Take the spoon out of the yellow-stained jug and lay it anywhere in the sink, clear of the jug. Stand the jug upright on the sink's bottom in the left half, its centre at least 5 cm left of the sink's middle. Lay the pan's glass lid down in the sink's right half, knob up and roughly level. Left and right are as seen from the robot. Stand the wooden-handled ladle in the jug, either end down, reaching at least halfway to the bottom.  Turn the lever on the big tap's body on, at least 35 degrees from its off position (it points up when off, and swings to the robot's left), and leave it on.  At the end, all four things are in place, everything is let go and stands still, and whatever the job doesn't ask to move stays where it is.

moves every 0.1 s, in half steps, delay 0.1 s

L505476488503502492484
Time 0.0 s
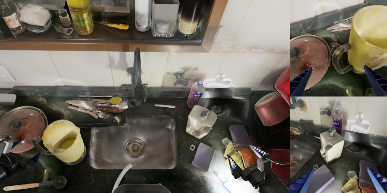C560 R597742327464528589593500538103e607694204 L389743329531557576592501462103e375708211

L510452473505504484484
L511430459508504477461
L516418449510506473469
L516436445508502477474
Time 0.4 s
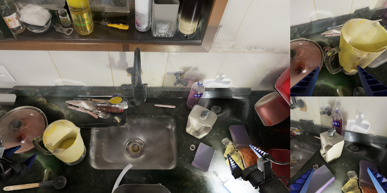C560 R597742327464528589593500538103e607694204 L392732322541550576590489458069e378712207

L518458444505500486489
L524490450502502494495
L525510458
L542514473508508495500
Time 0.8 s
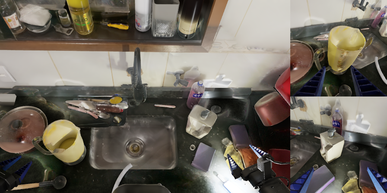C560 R597742327464528589593500538103e607694204 L397726311547543577588483457051e383717201

L559510483515514491500
L570504498523522484500
L575496510529526482500
L561494515525524482500
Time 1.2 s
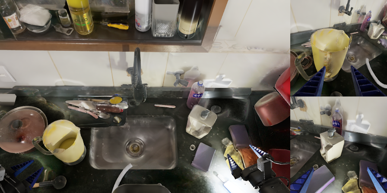C560 R597742327464528589593500538103e607694204 L408727309558529576581483444051e389726199

L547494514517518487500
L523496508509510491500
L508498501e505518512
Le504512506
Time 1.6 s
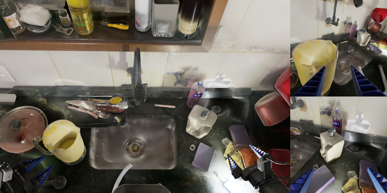C560 R597742327464528589593500538103e607694204 L416726311568516571573484434051e390735204

hold
hold
hold
L503494512512506505495
L508488521525512508495
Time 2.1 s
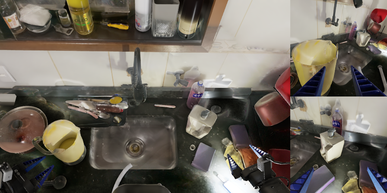C560 R597742327464528589593500538103e607694204 L417726311569515571573485433050e390737205

L520492530522510504495
L529496536514506501500e513552557
L537500535506504500500e514550555
L541496535
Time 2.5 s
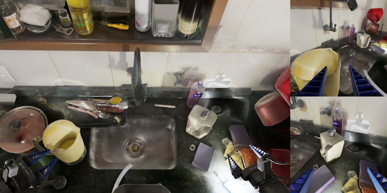C560 R597742327464528589593500538103e607694204 L420725317572509569569497428045e391744213

L526500518502502500460
L510500503500502500460
L502500500500502500470
L502502500500502500490
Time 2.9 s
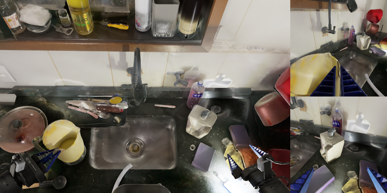C560 R597742327464528589593500538103e607694204 L424725320573508568568497427008e391747218

L502502502
hold
hold
L502472502
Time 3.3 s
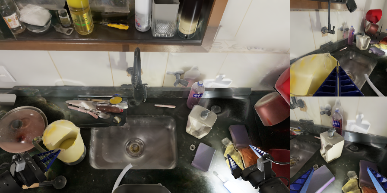C560 R597742327464528589593500538103e607694204 L425725321573508568568497427004e390746218

L502442502
L502402504
L504380504e447446536
L506368504e443434543
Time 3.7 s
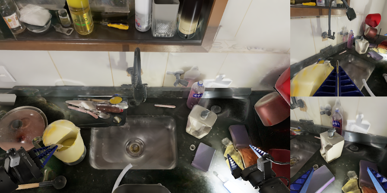C560 R597742327464528589593500538103e607694204 L425711321573508568568495427004e384739222

L506364506
L509366513
L516368521
L520388524
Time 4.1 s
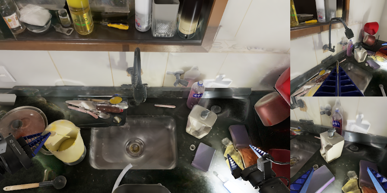C560 R597742327464528589593500538103e607694204 L427684323573508567568496427004e373723231

L522408524
L511450513
L502482504
hold
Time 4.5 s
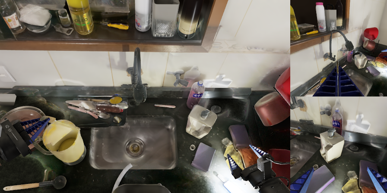C560 R597742327464528589593500538103e607694204 L431669327573508568568497427004e369710238

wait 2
L520520498500506496497
L542540497497514492497
L564568493493522493497
L576578492493526493497
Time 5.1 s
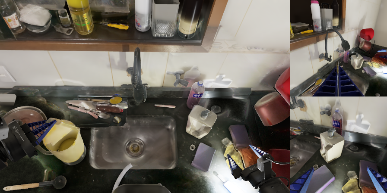C560 R597742327464528589593500538103e607694204 L436674327578506563563494422004e369713238

L582584493496526496497
L582586493498526498497
L582586493500526502497
L582586495502524506497
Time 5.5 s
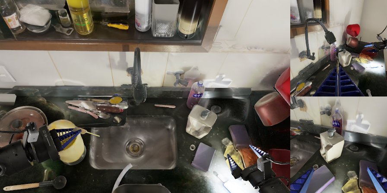C560 R597742327464528589593500538103e607694204 L452691326588505547547492412004e371720242

L580586498507522513497
L576584498509522517497
L572582498512518521497
L568580501514516523497
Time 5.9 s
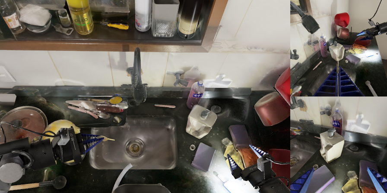C560 R597742327464528589593500538103e607694204 L468709326593513534534502406004e373723250

L566580501514516527497
L564582503514514529497
L562580503516512529497e517500557
L560582503514512529497e523504560
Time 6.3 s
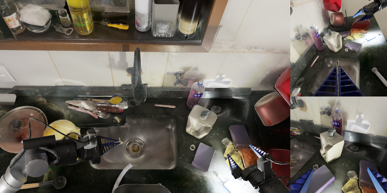C560 R597742327464528589593500538103e607694204 L481726328592528528523519405004e375721261

L558580503515510531497
L555580506515508531497
L554578504515506533497
L553580506515504535497
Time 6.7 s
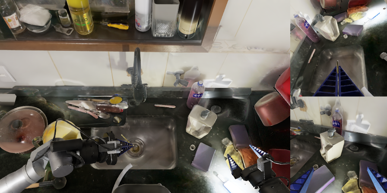C560 R597742327464528589593500538103e607694204 L492744330584546528512533407004e381722273

L551580508515506533497
L549582508515506533497
L543582515513502531497
L539578515510502525497e569544535
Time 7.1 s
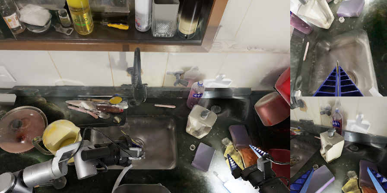C560 R597742327464528589593500538103e607694204 L502761333571562532500546411004e393727286

L528578522510502521497e558542519
L520578526507502517497
L513574535503500510497
L509570539
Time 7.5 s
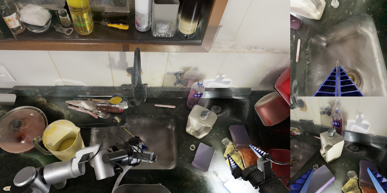C560 R597742327464528589593500538103e607694204 L507777338563569536493551414004e404735290

L519564535
L534558527
L540552525
L540552527
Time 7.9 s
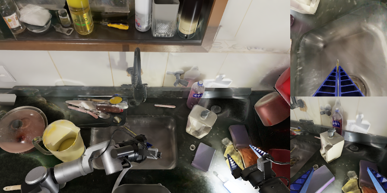C560 R597742327464528589593500538103e607694204 L513789345562569536493551414005e412740291

L536548525
L532546524
L528544522
L524542520
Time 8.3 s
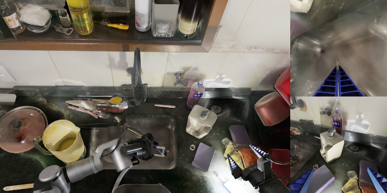C560 R597742327464528589593500538103e607694204 L521798350562570536493551414004e421743292

L524540520
L524540522e544514498
L522538518e542512497
L518534519
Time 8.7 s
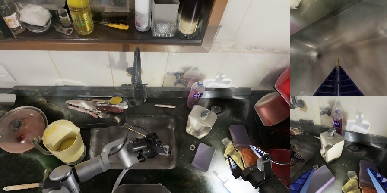C560 R597742327464528589593500538103e607694204 L526806354562570536492551414004e429745293

L509520511
L500508502
L500500500
hold
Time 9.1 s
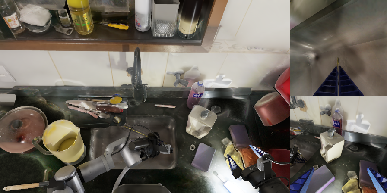C560 R597742327464528589593500538103e607694204 L528809356562570536493551414004e433746293

L500500500500502502531
L500500500500502502531
L500500500500500500521
hold
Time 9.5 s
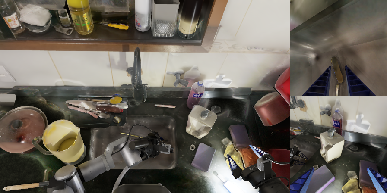C560 R597742327464528589593500538103e607694204 L528809356562570536492551414031e433745293

hold
hold
hold
L489468493
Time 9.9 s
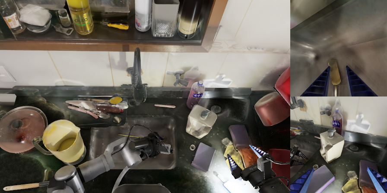C560 R597742327464528589593500538103e607694204 L528809356562570536492551414033e432745293

L479436486
L472416480504502498500
L470414474506504498500
L463418459512510495508
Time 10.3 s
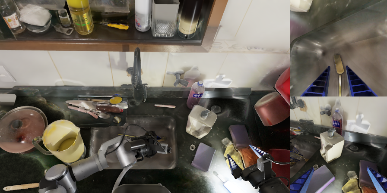C560 R597742327464528589593500538103e607694204 L522797353562570536492551415033e423743293

L455418443519518492508
L441420440520518494512
L434412447520516494509e404476457
L423406466514510497508e411458463
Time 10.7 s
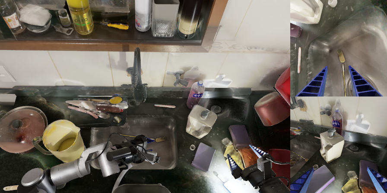C560 R597742327464528589593500538103e607694204 L511780342568563537484562423045e405738289

L410406481508504501505
L406406507505498508500
L406412524499492510500
L406414534495488512500
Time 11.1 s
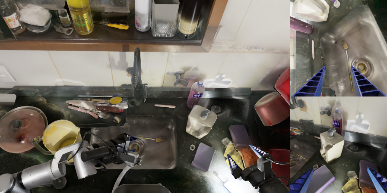C560 R597742327464528589593500538103e607694204 L492763340567564538481564425051e389724283

L404422534491484513500
L404426524489482513500e475434486
L400432508487480515500e478440482
L403436492485480515500
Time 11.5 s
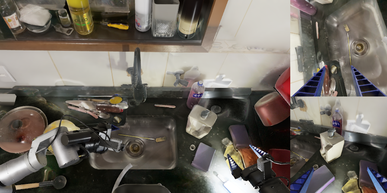C560 R597742327464528589593500538103e607694204 L472748343555574538484555418051e382708280

L402438482483480515500
L404442474483480513500
L405446469483478513500
L407450461481478514500
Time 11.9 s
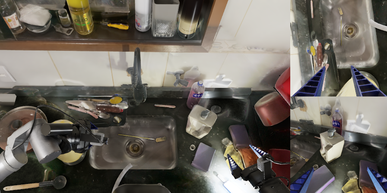C560 R597742327464528589593500538103e607694204 L452737338541584534491541409051e377695274

L408450455481480514500
L410454451481480514500
L412456449481478514500e493462462
L426464458485482511500
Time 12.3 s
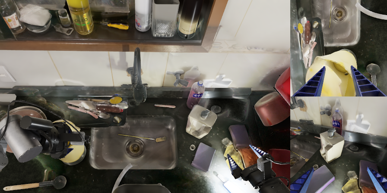C560 R597742327464528589593500538103e607694204 L432728327527593525502526403051e375685266

L443472466489486509500
L470484482494492504500
L494492496
hold
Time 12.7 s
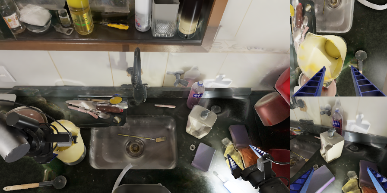C560 R597742327464528589593500538103e607694204 L423723321520596520508519402051e374680261

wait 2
L489520493496502494496
L477544484487502491500
L477556488487498493500
L490556495492498495500
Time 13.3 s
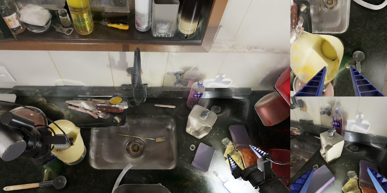C560 R597742327464528589593500538103e607694204 L421728320525595516508515401049e374678256

L500554498
L506552502
L510550503
L512548501
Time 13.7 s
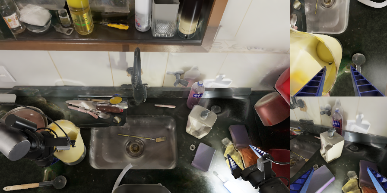C560 R597742327464528589593500538103e607694204 L421739320526595514509512401048e374678254

L508528499498500500460
L502510498498500500460e498512506
L500502500500500500466
L500502500500500500486
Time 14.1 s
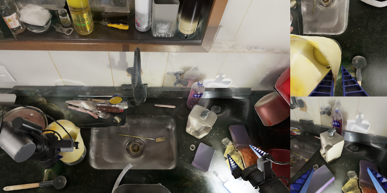C560 R597742327464528589593500538103e607694204 L422744320526596513509512401010e373680256

L500500500500500500495
L500500500500500500495
L500500500500500500495
L504472498
L510446495
